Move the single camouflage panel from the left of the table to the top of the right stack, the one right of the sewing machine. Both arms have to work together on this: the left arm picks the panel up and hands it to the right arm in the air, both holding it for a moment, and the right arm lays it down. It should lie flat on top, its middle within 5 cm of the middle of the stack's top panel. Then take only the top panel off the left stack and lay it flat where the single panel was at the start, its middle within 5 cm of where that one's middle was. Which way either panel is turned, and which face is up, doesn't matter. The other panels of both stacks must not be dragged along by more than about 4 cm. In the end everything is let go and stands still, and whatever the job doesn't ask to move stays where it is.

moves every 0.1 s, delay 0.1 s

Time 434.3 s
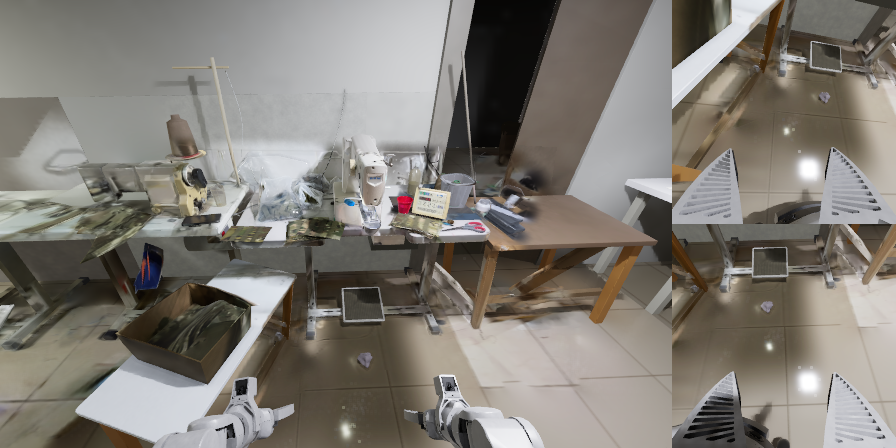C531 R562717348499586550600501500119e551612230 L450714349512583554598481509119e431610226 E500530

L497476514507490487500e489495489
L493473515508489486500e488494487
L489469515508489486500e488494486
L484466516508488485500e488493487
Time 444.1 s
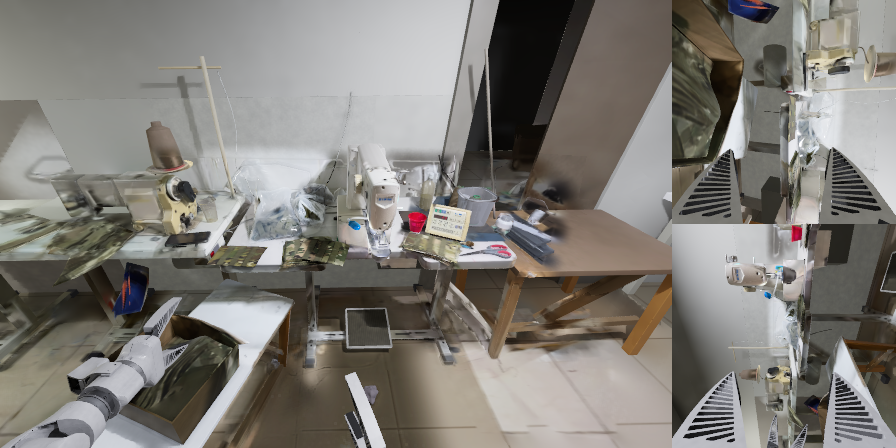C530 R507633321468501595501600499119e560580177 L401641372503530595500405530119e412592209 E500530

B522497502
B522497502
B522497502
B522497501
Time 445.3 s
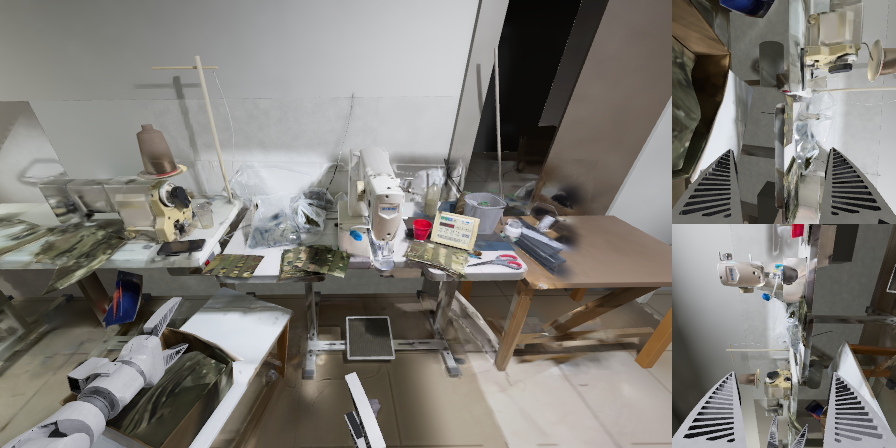C530 R506634320467501594501600499119e559581176 L399642371502530595500405530119e411593208 E500530

B522497501
B522498501
B522498502
B522498502
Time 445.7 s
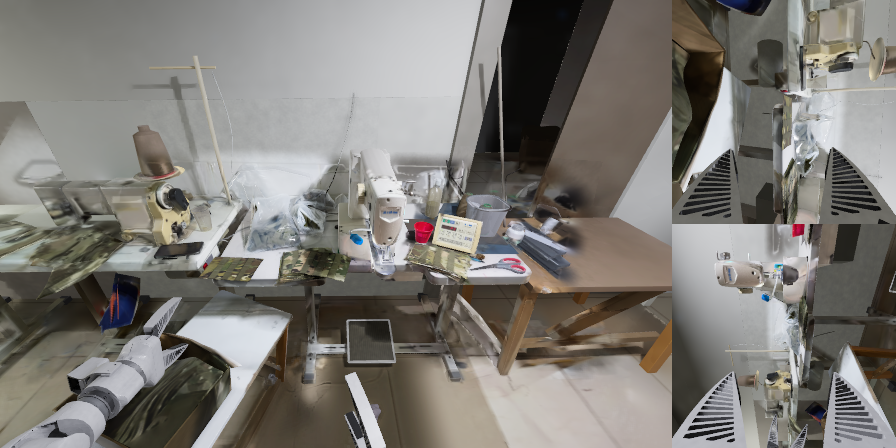C530 R504637321467501594501600499119e558585177 L398645372502530595500405530119e410597208 E500530

B523497502
B523497501
B523497501
B523497502
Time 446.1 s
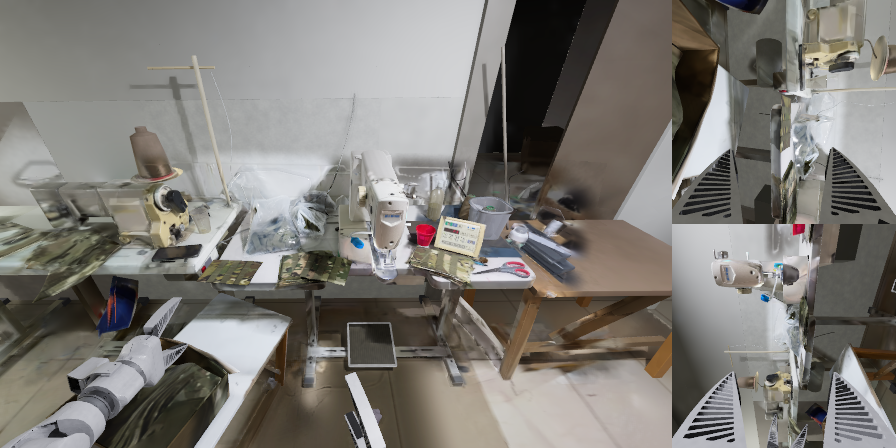C530 R505632321467501594501600499119e559580177 L399640372502530595500405530119e410592209 E500530

B523497502
B523497502
B523497502
B523497501
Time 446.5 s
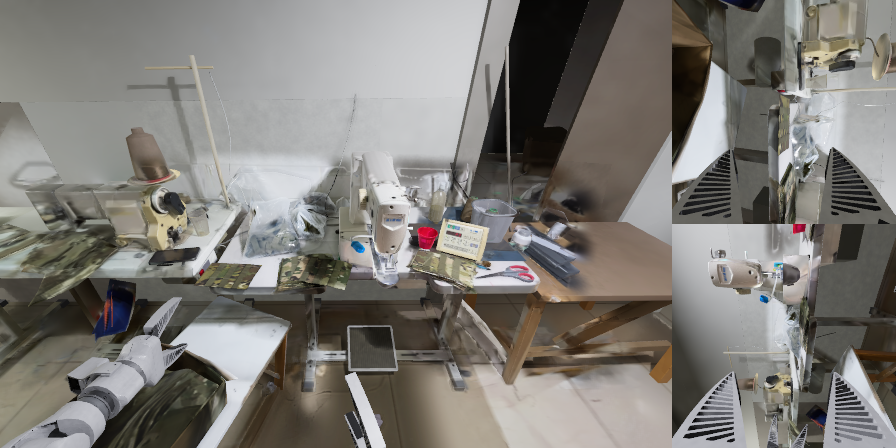C530 R508630318466501594501600499119e564577175 L401638367501530595499405530119e416590204 E500530

B522497501
B522497502
B522497502
B522497502
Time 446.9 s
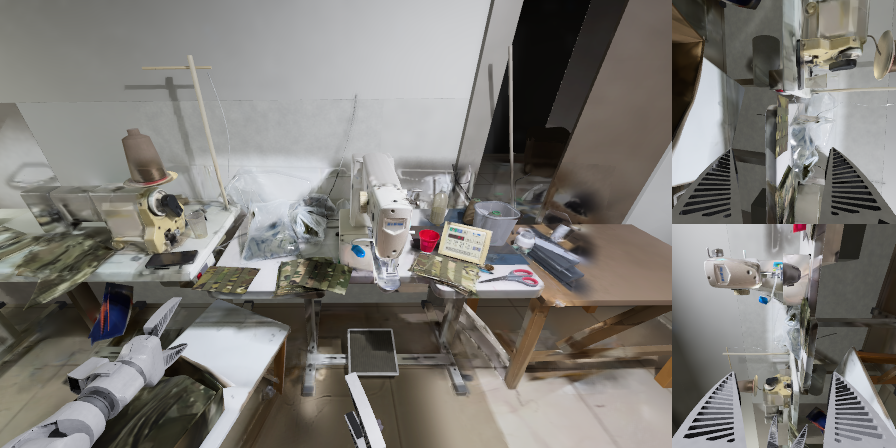C530 R510631320467501595501600499119e563579176 L404639371502530595500405530119e415591207 E500530

B523497502
B523497501
B523497501
B523498502
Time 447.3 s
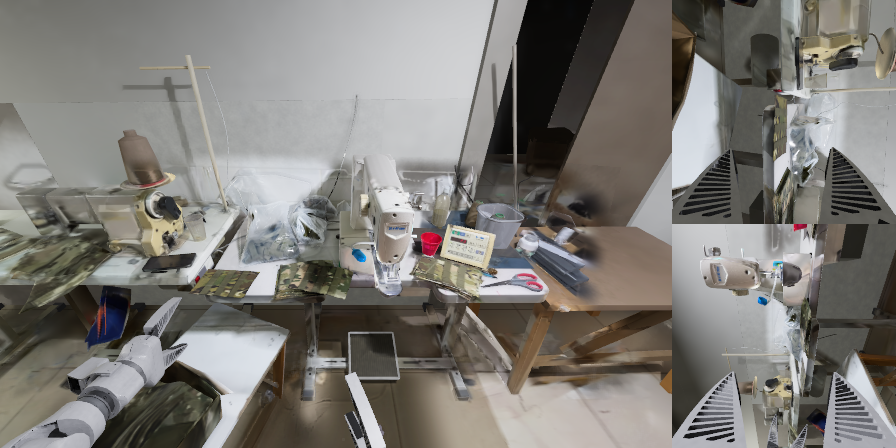C530 R505635319466501594501600499119e560582175 L398643369501530595499405530119e411595205 E500530

B523498502
B523498502
B523497502
B523497501
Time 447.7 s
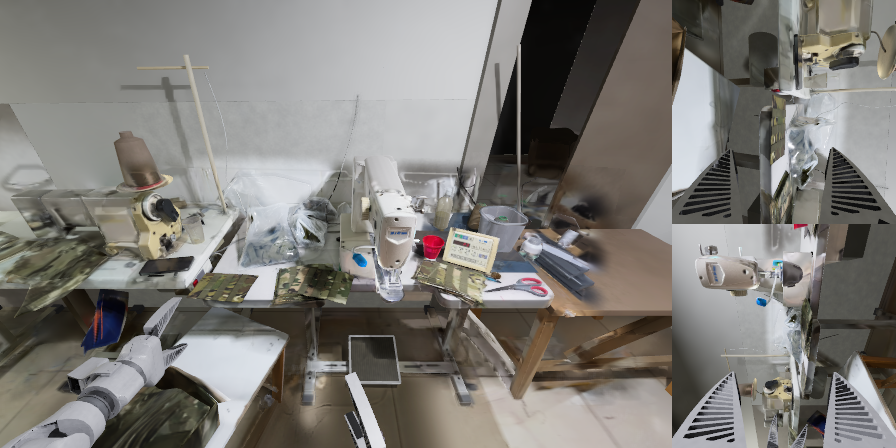C530 R504631319467501594501600499119e557578175 L397639371502530595500405530119e409590207 E500530

B522497501
B522497501
B522497502
B522497502
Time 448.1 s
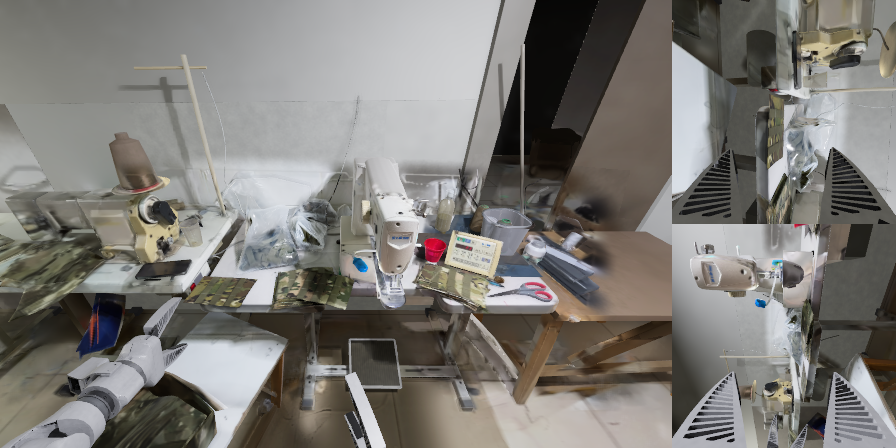C530 R507635321466501594501600499119e562582177 L400643371501530595499405530119e414594208 E500530

B523497502
B523497502
B523497501
B523497501
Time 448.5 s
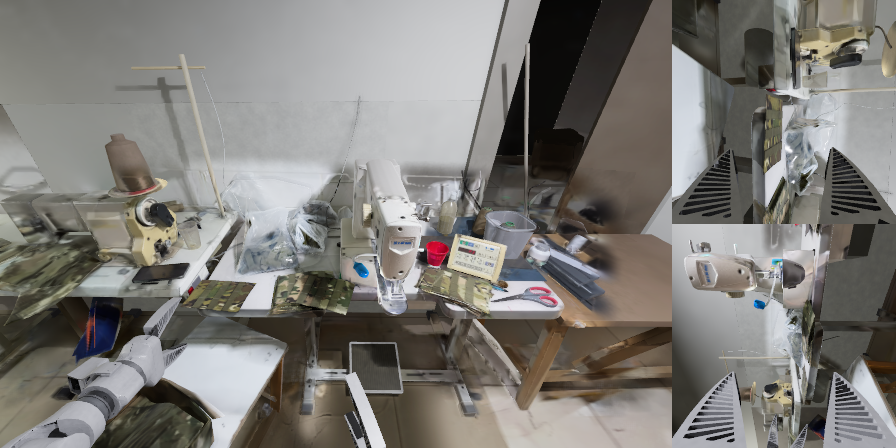C530 R507634321467501594501600499119e561581177 L400642371502530595500405530119e413594207 E500530

B523497502
B518498501
B513498501
B508498501
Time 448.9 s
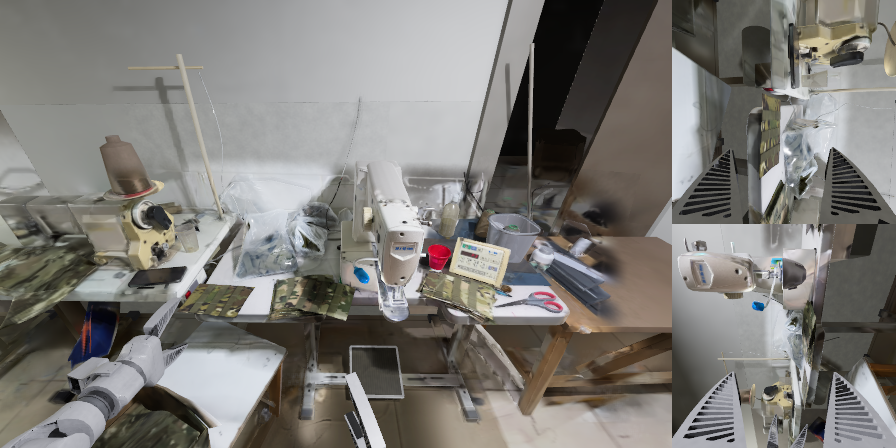C530 R503636324467501594501600499119e557583180 L396644375502530595500405530119e409595211 E500530

hold
hold
hold
hold
L500500503500500500483
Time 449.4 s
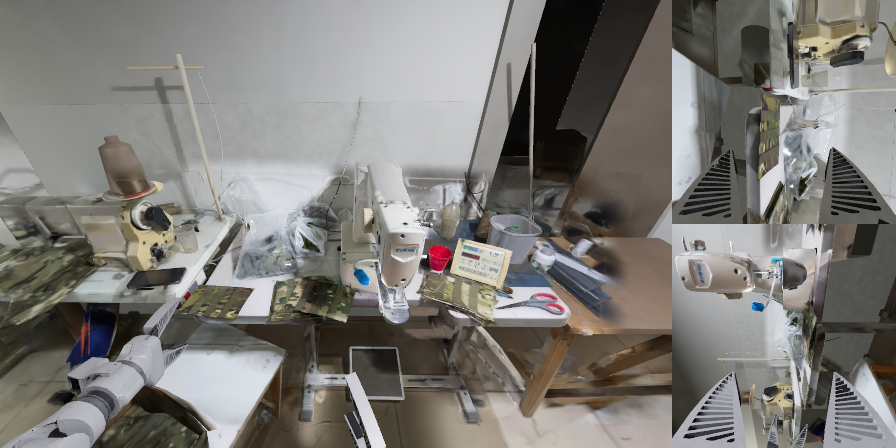C530 R503636324467501594501600499119e557583180 L396644374502530595500405530119e409595211 E500530

L500500506499500500483
L501501511497500500476
L502500515497500500486
L502498516498500500493
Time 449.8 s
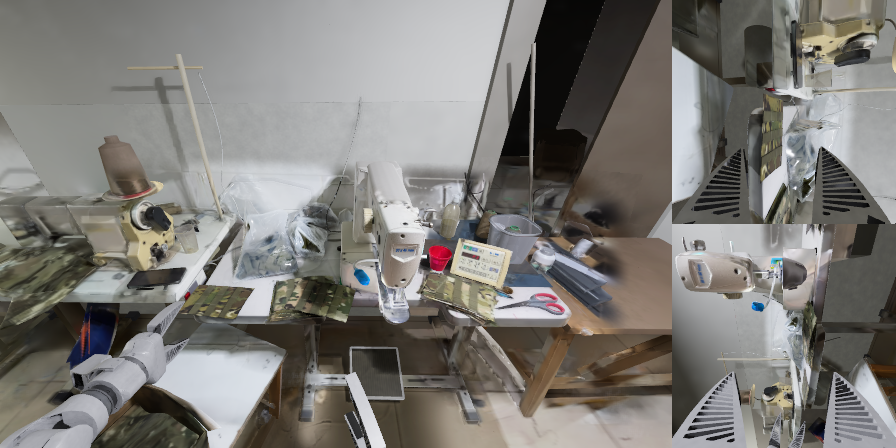C530 R503636324467501594501600499119e557583180 L396645376502534594500406534089e408596213 E500530

L502498516497499500485
L502500516496499500485
L502498518497499500492
L501497517498499500500
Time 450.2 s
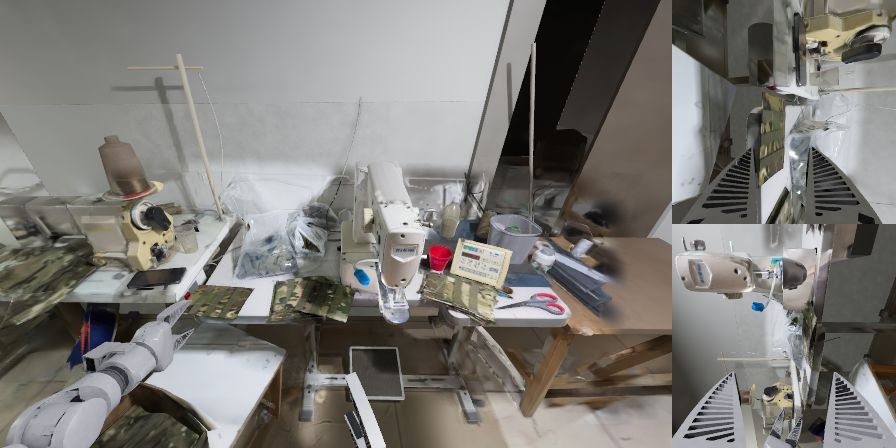C530 R503636324467501594501600499119e557583180 L397646382501539592500408539068e407598218 E500530

L501499516497500500484
L501500516497500500484
L501499517497499500493
L501499516497499500500
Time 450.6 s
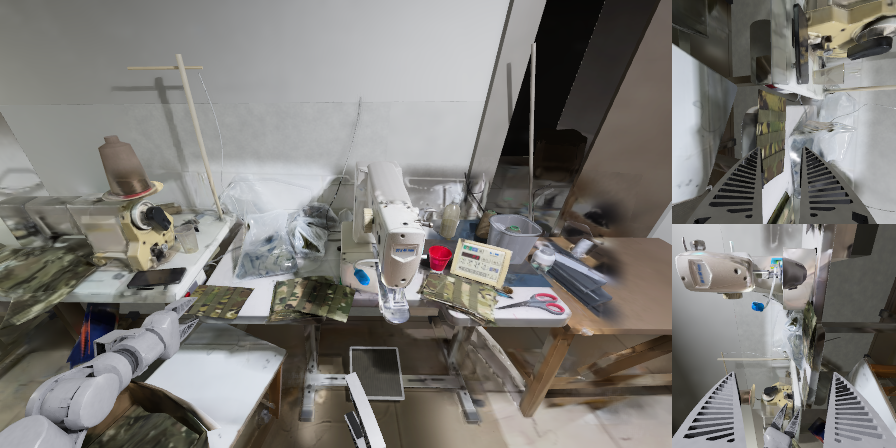C530 R503636324467501594501600500119e557583180 L398647387500543590499410543051e406600225 E500530

L500498517497499500485
L500499517497499500485
L500499517497499500492
L500499516497500501500
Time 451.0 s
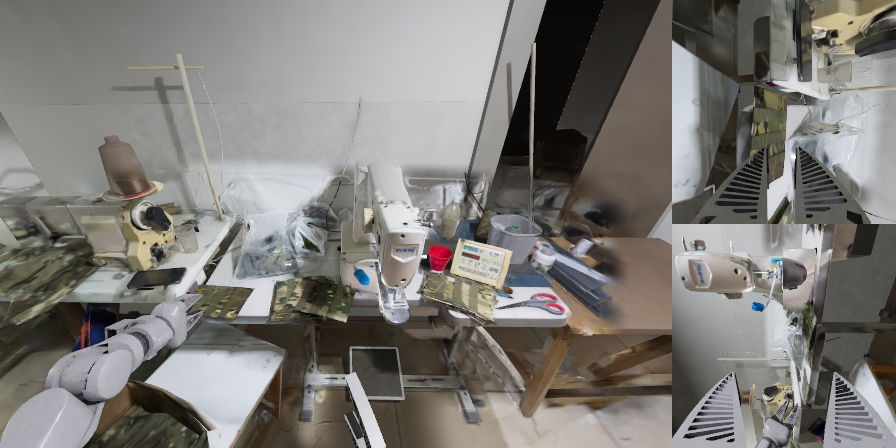C530 R503636324467501594501600500119e557583180 L399647393500548588498412548035e406601232 E500530

L500498516497500501485
L500499517497499500485
L500499517497499500492
L500499516497499501500
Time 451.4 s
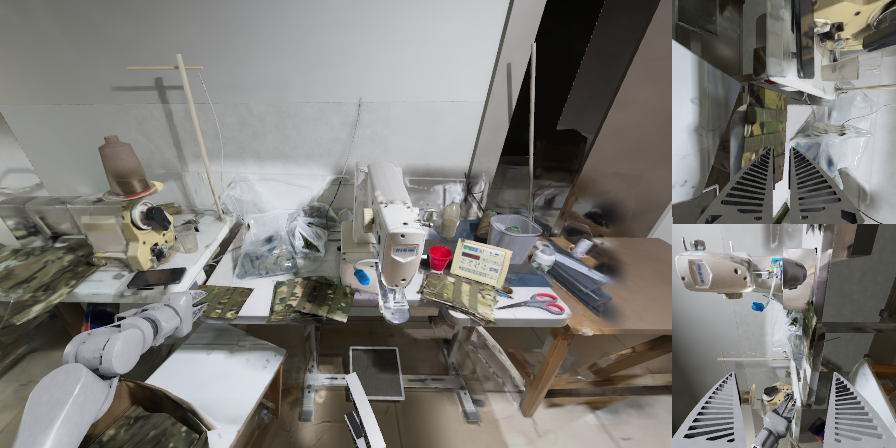C530 R503636324467501594501600500119e557583180 L400648399500552585498415552019e405601240 E500530

L499498516497499501487
L500498517497499500487
L500498518497499500500
L500498516497499500505
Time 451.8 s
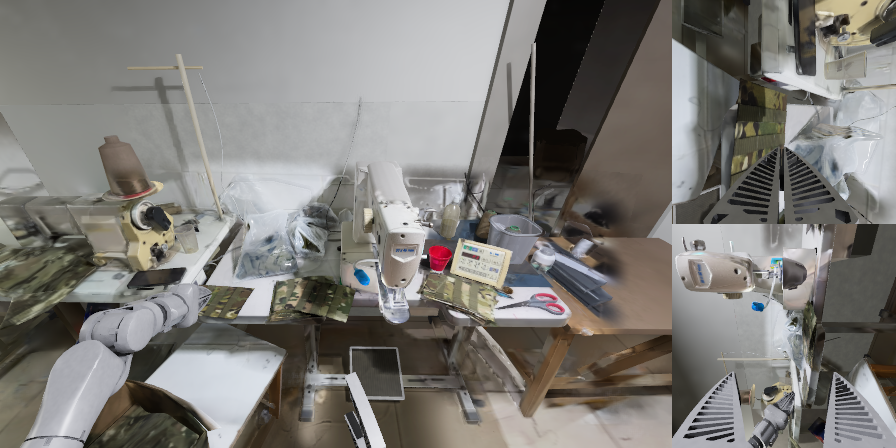C530 R503636324467501594501600500119e557583180 L400649404499556583498417556001e405601247 E500530

L499499515497499500496
L499500514497500501500e493493519
L499500513498500501500e492492518
L498499512498499500500
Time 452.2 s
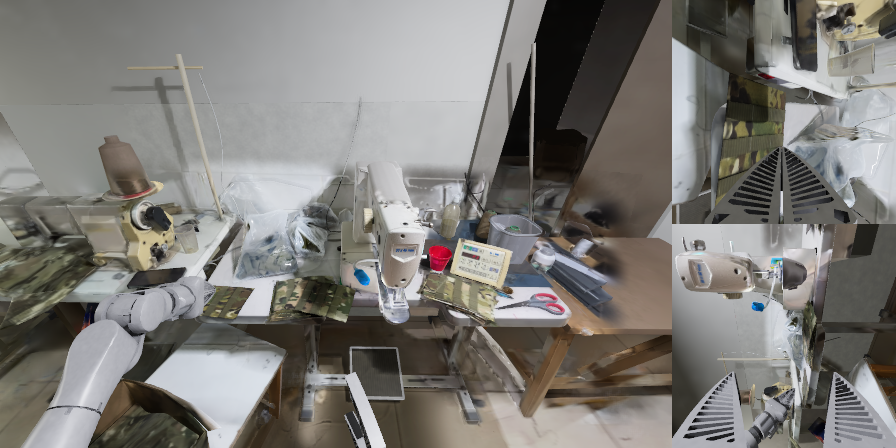C530 R503636324467501594501600500119e557583180 L401650409498560580498420560000e404600255 E500530

L499499510
L501500508
L501503506499500500500
L501504506e495494508
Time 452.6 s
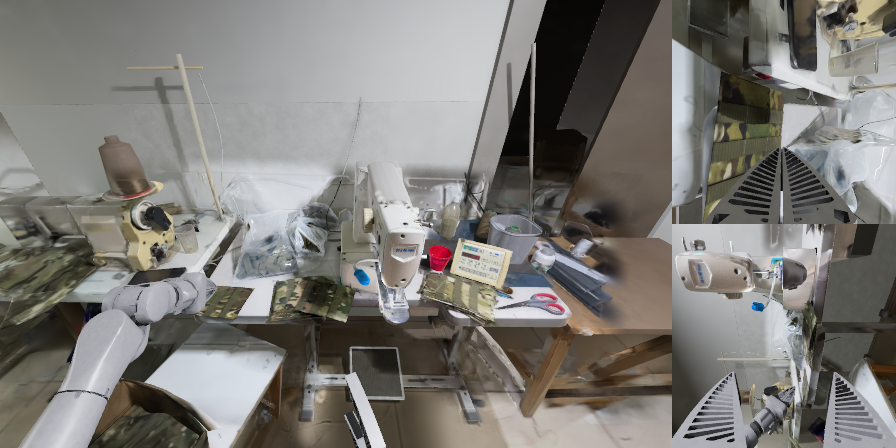C530 R503636324467501594501600500119e557583180 L401651412498562579497421562000e403599259 E500530

L499503506e494493508
L497502505499499500500
L499502504
L501502503
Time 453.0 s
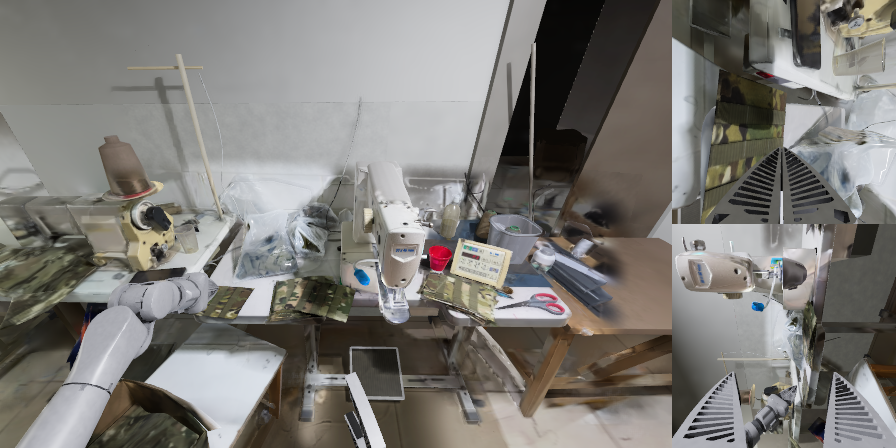C530 R503636324467501594501600500119e557583180 L401653414497563578497422563000e402597261 E500530

L500503502
L501503502
L501502502e495495502
L502502501e494494502
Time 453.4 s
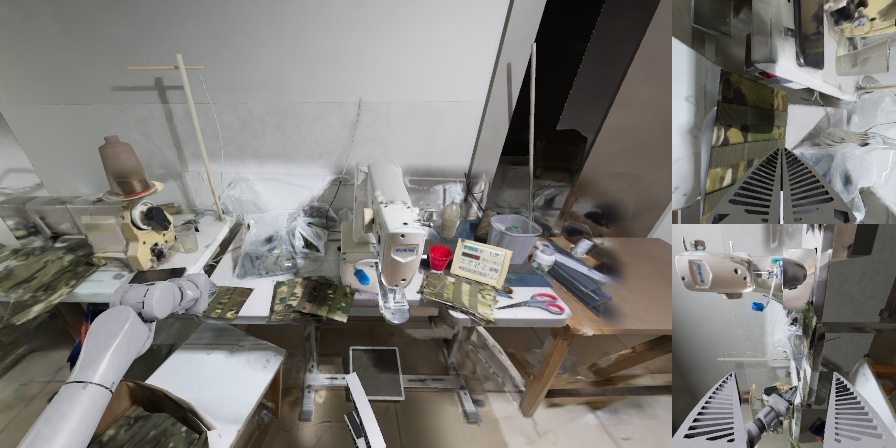C530 R503636324467501594501600500119e557583180 L401654414498563577497423563000e402597262 E500530

L497501501
L498502500
L500503500
L501503500
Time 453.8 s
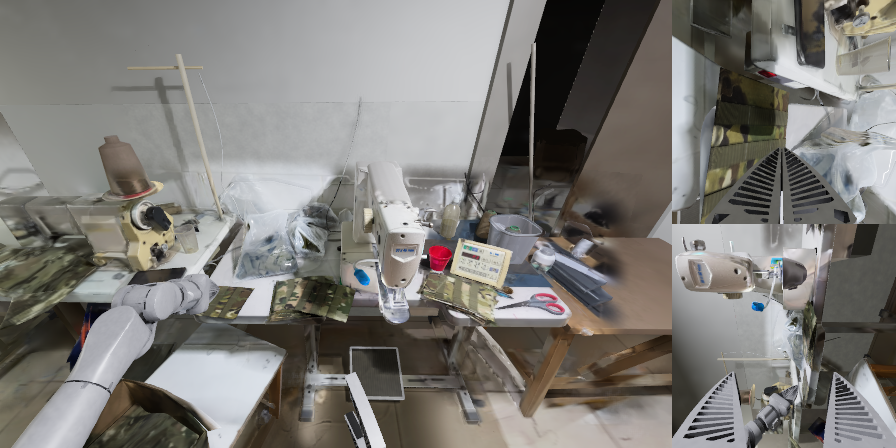C530 R503636324467501594501600500119e557583180 L401655414497563578497422563000e401596262 E500530

L501504500
L501503500
L502503500
L502503500e495496502
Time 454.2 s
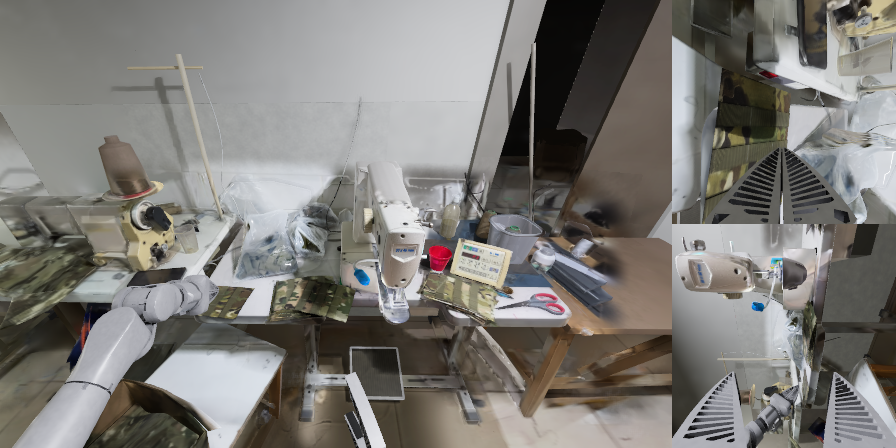C530 R503636324467501594501600500119e557583180 L400656414497563578497422563000e400596262 E500530

L502503500e495495502
L497503500
L499502500
hold
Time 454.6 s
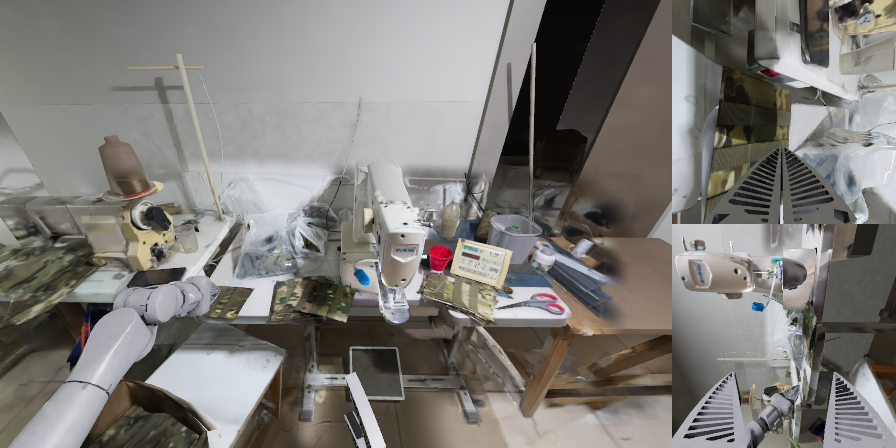C530 R503636324467501594501600500119e557583180 L401657414497563578497422563000e399595263 E500530

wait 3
L501501500
L500502500
L500503500
L500503500
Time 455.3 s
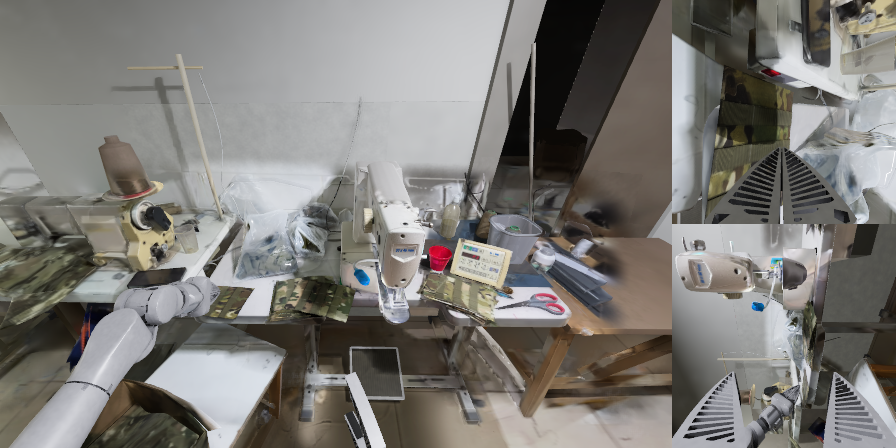C530 R503636324467501594501600500119e557583180 L401657414497563578497422563000e399595263 E500530

L501502500
L501502500
L502503501
L502503501
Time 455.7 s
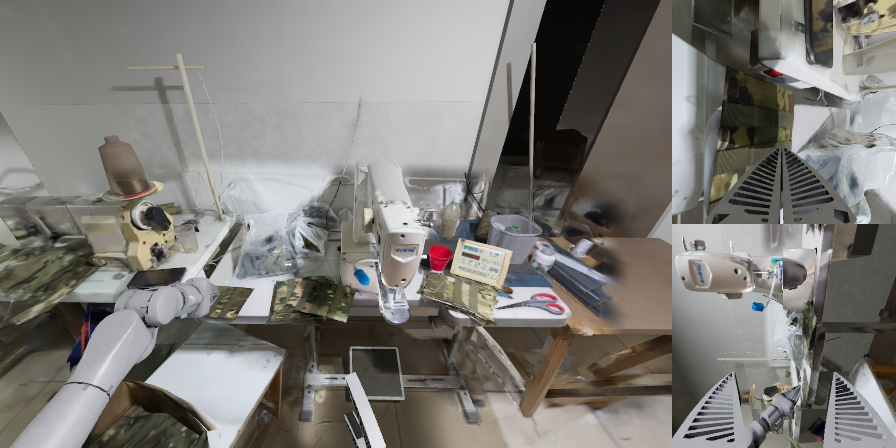C530 R503636324467501594501600500119e557583180 L400658414497563577497422563000e399595263 E500530

L502502501
L501501501
L502501501
L503502501e497497502
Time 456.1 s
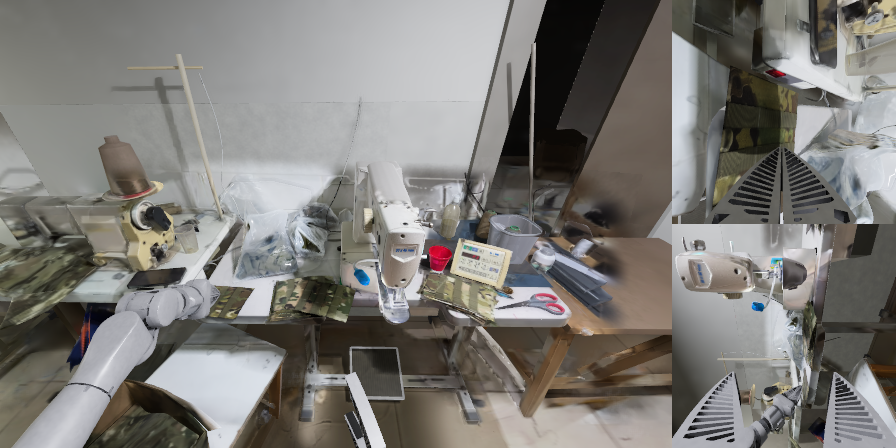C530 R503636324467501594501600500119e557583180 L400660414497563577496423563000e400595263 E500530

L503502501e497497502
L497501501
L498500501
L500500501
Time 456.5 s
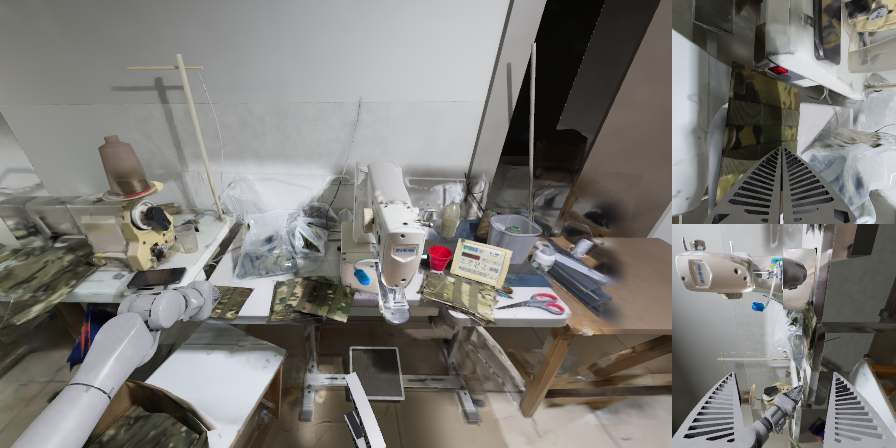C530 R503636324467501594501600500119e557583180 L401661414497563577497423563000e399594263 E500530

L500501501
L500502501
L501502501
L501501501
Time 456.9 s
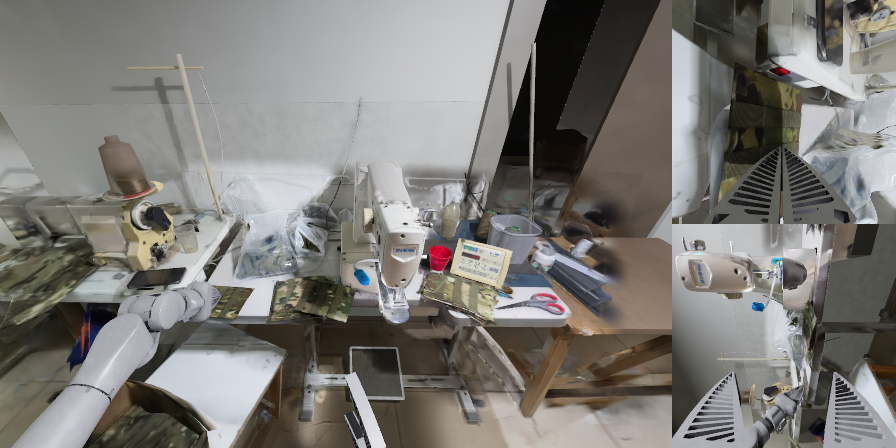C530 R503636324467501594501600500119e557583180 L401662414497563577497423563000e399594263 E500530

L502501501
L502501501
L502501501
L502502501
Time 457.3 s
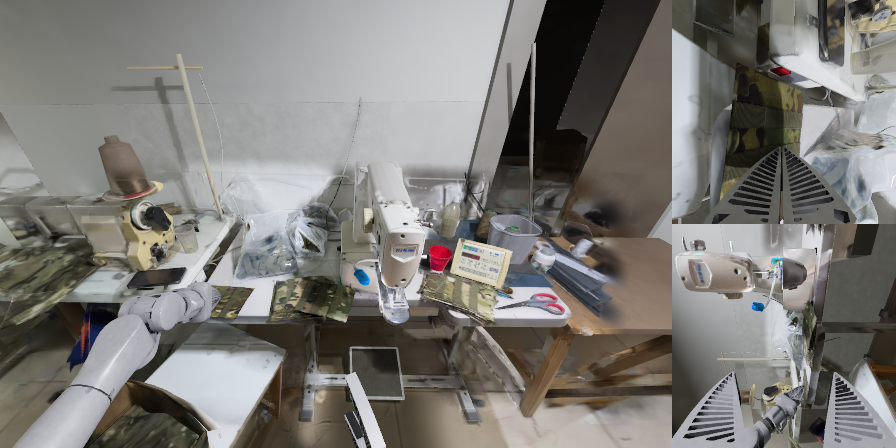C530 R503636324467501594501600500119e557583180 L400662414497563578496422563000e399594263 E500530

L502503501
L500500500
L500500500
hold
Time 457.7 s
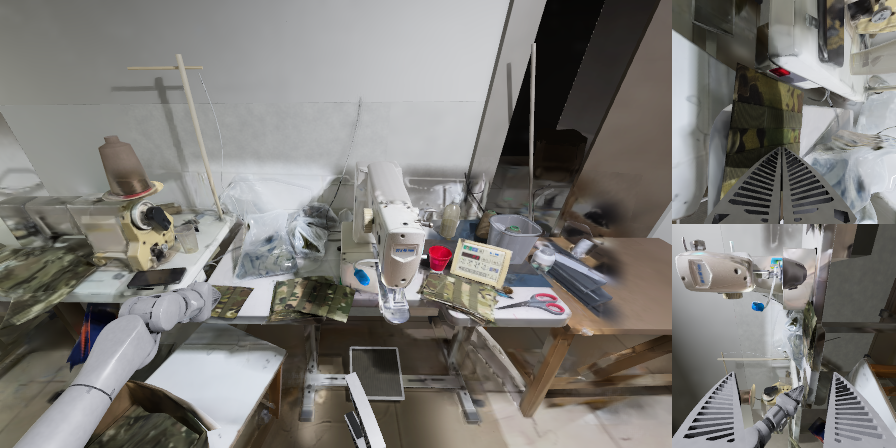C530 R503636324467501594501600500119e557583180 L400662415497563578496422563000e399594263 E500530

hold
hold
L501501497
L501502494
L500502488
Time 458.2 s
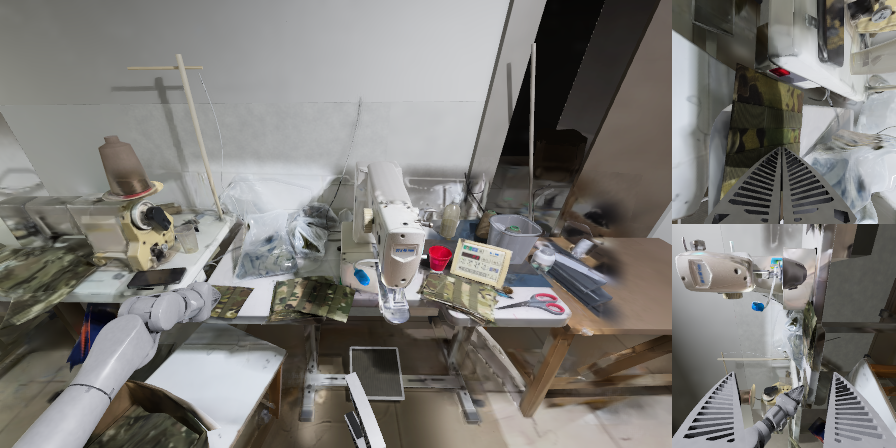C530 R503636324467501594501600500119e557583180 L400662414497563578497422563000e399594263 E500530

L500503485
L500503486
L500503486
L499503484
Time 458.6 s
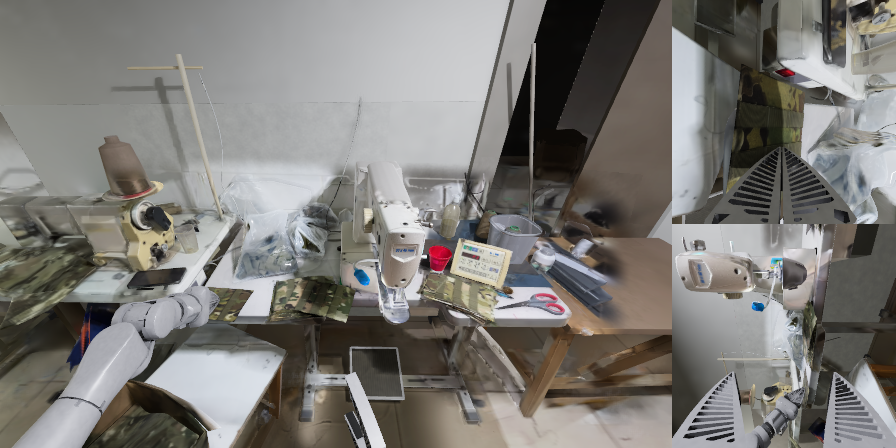C530 R503636324467501594501600500119e557583180 L401662410498563578497422563000e398595259 E500530

L499503485
L499503488
L498502489
L498496490501499500514
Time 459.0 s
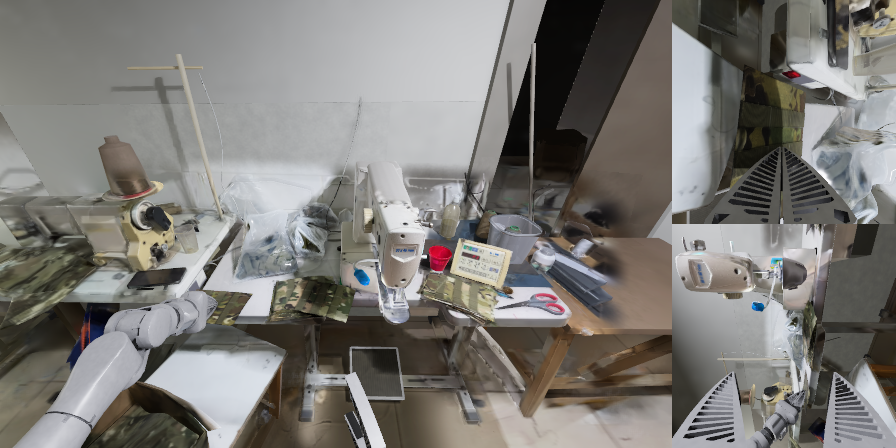C530 R503636324467501594501600500119e557583180 L401662406498563578497422563000e398595254 E500530

L498490491503499500507
L496484486510500500511
L495483479515501500505
L498489469516502500512
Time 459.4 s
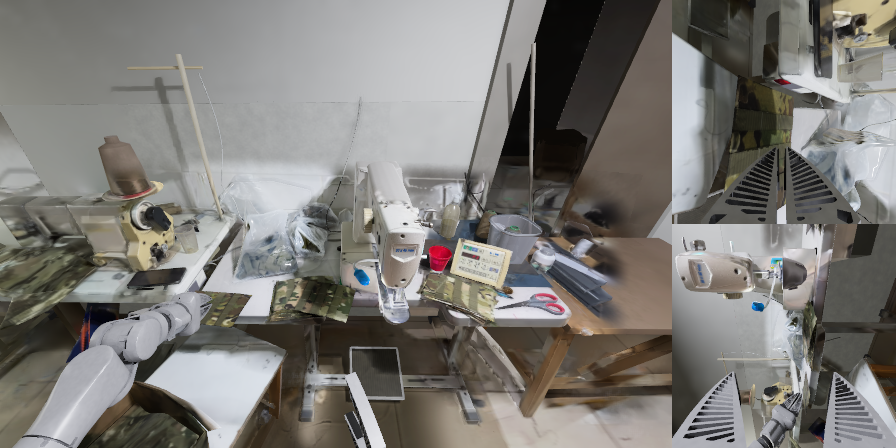C530 R503636324467501594501600500119e557583180 L398656402497554584497416554009e397595246 E500530

L499490467517502500509
L498490467517502500513
L498490467517503501509
L496490467517502501513
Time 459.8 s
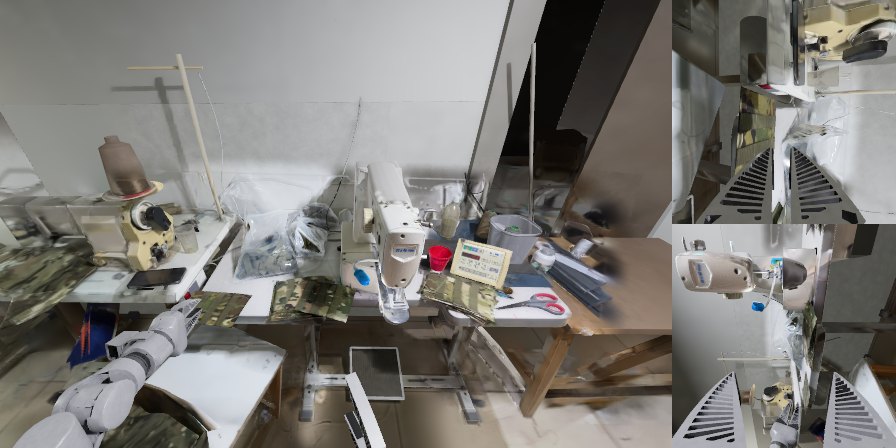C530 R503636324467501594501600500119e557583180 L397648392500530595498405530023e398594229 E500530

L496490468517502501509
L497492474513502501506
L497495480510501500500
L499497490505501500500
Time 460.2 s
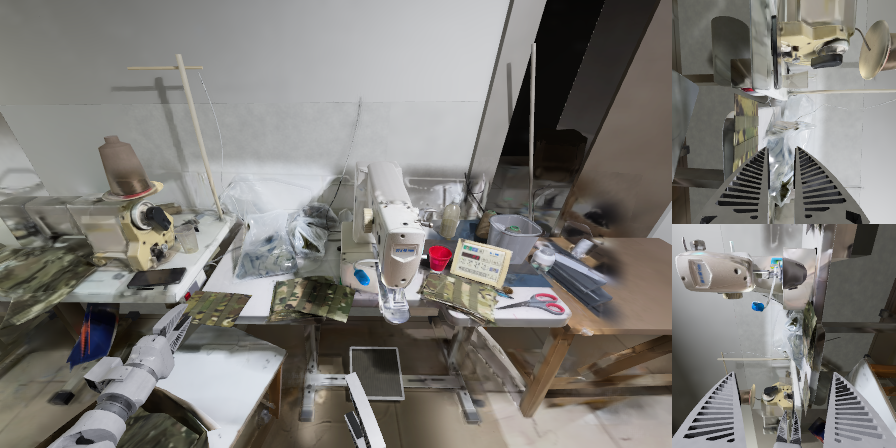C530 R503636324467501594501600500119e557583180 L395643381502509600499400509033e400593221 E500530

L500501496
hold
hold
hold
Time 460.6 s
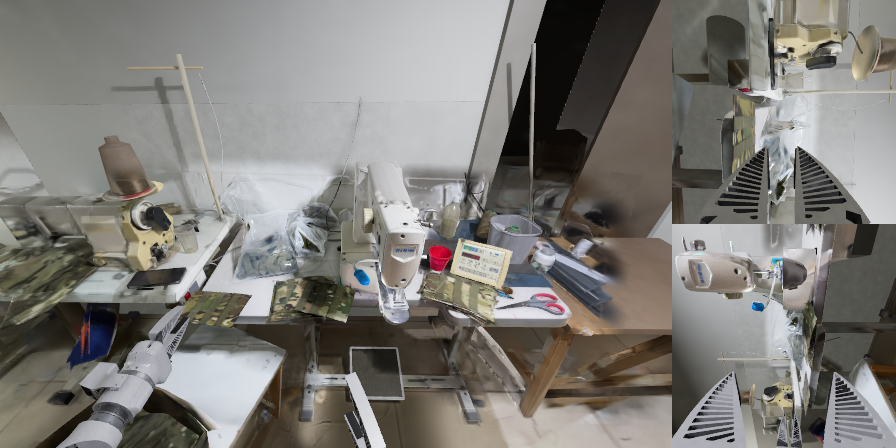C530 R503636324467501594501600500119e557583180 L395643380502506600499400506033e400593221 E500530

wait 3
R500500500500500500483 L499502500
R500500500500500500483 L498505501501499500500
R500500500500500500474 L496509503501498500500
R500500500500500500484 L495511504502498500500
R500500500500500500492 L492510504502498500500
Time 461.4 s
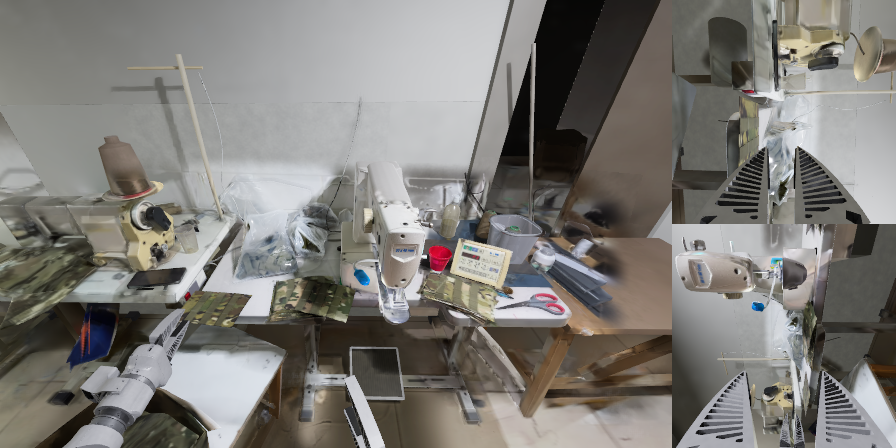C530 R503636324467501594501600500087e557583180 L394645380502505600500400505033e401594222 E500530

R500500500500500500485 L493510504501498500500
R500500500500500500484 L495511505502498500500
R500499500500500500491 L495512505502498500500
R500500500500500500485 L493512505502497500505
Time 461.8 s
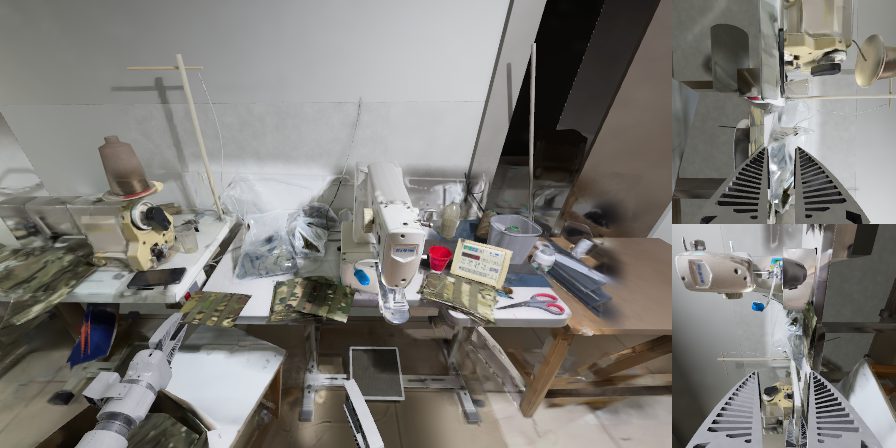C530 R503636324467501594501600500064e557583180 L391650380499503600500400503033e402596226 E500530

R500500500500500500484 L494511505502498500505
R500500499500500500491 L494512505501498500500
R500500499500500500493 L493511505501498500500
R500500500500500500493 L495511505502498499500
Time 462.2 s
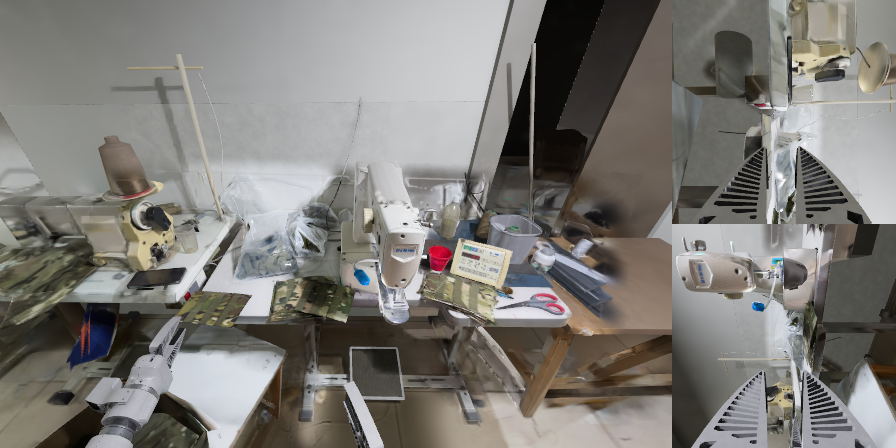C530 R503636324467501594501600500046e557583180 L387655381496502600501400502037e403598231 E500530

L495511505502498499500
L498506505
L499505506
L499506507501499500500
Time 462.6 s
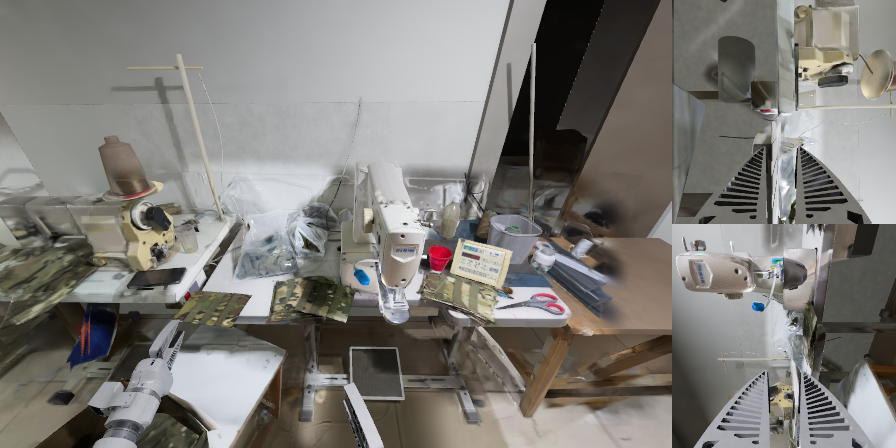C530 R503636324467501594501600500039e557583180 L385659382493500600500400500037e404600236 E500530

L498507508
L499504507
L500501508501499500494
L501500509501500500494
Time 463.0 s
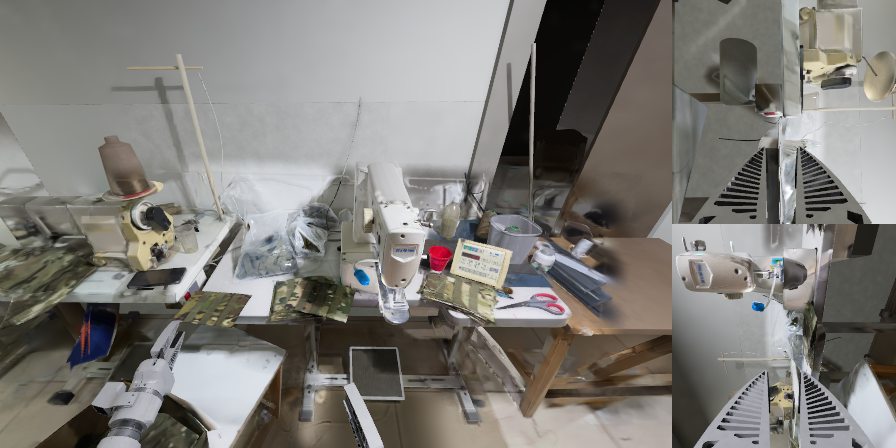C530 R503636324467501594501600500039e557583180 L384662384492500600500400500036e404601240 E500530

L501500510
L501499510
L501499509
L501499507
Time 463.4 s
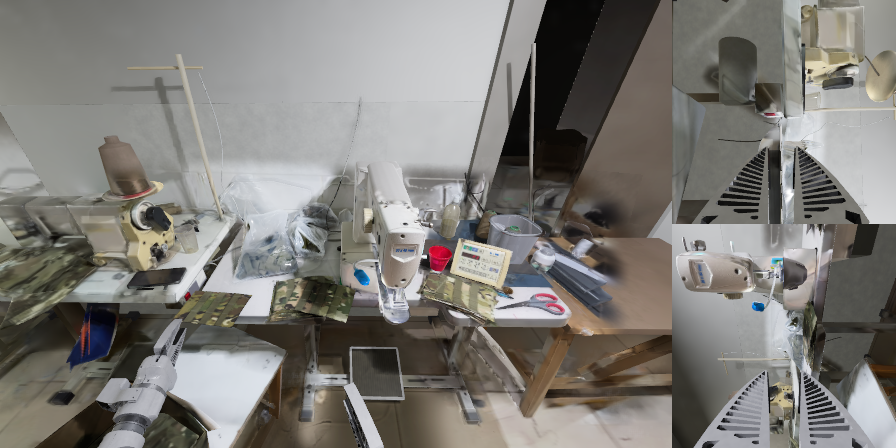C530 R503636324467501594501600500039e557583180 L383663387492499600500400499031e405601243 E500530

L502499506
L502498507
L502498507
L502498506
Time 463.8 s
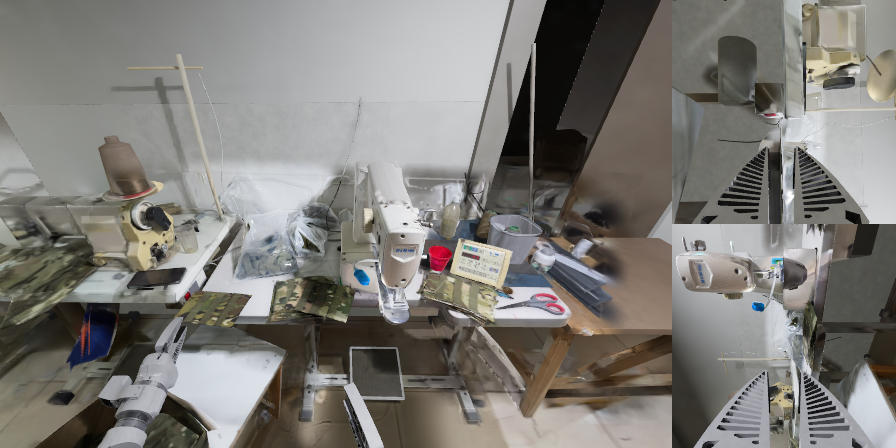C530 R503636324467501594501600500039e557583180 L383663389492499600500400499031e405601246 E500530

L502499506
L502499505
L502499505
L502499505
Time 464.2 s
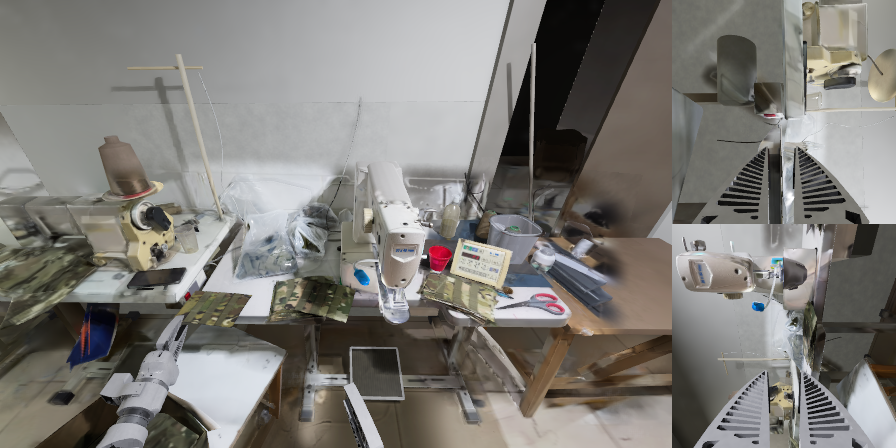C530 R503636324467501594501600500039e557583180 L383663390492499600500400499031e405601247 E500530

L502499505
L502498505
L502498505
L502498505
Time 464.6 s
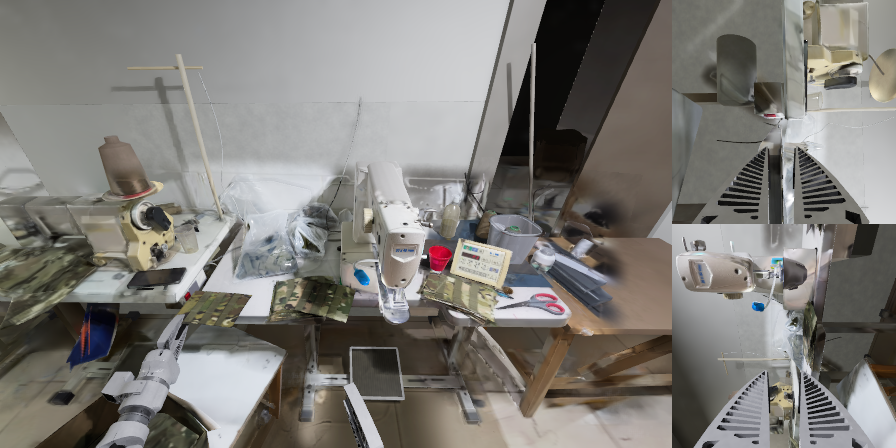C530 R503636324467501594501600500039e557583180 L383663391492499600500400499031e405601248 E500530

L502499505
L503499505
L502499505
L502499504
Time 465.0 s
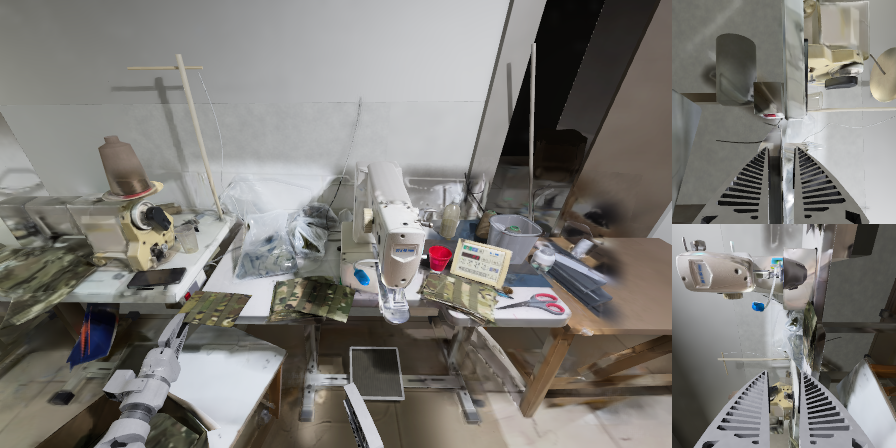C530 R503636324467501594501600500039e557583180 L383663392492499600500400499031e405601250 E500530

L502498504
L503498503
L503499502
L502499502
L502499502
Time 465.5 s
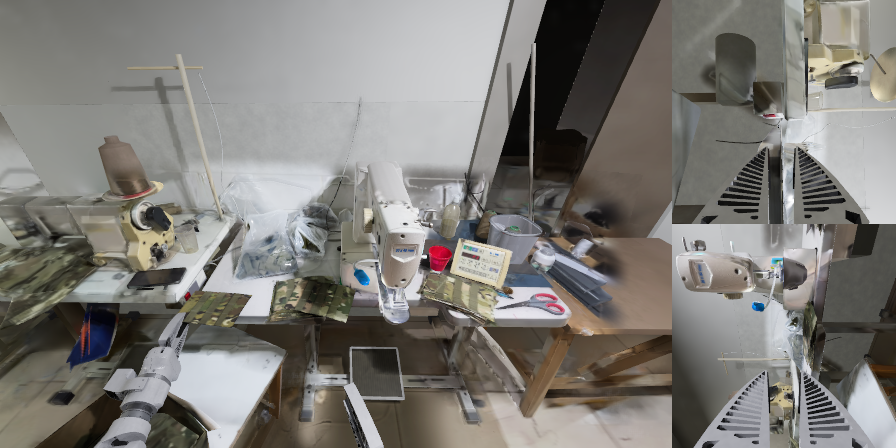C530 R503636324467501594501600500039e557583180 L383663393492499600500400499031e405601250 E500530

L502499502
hold
hold
hold
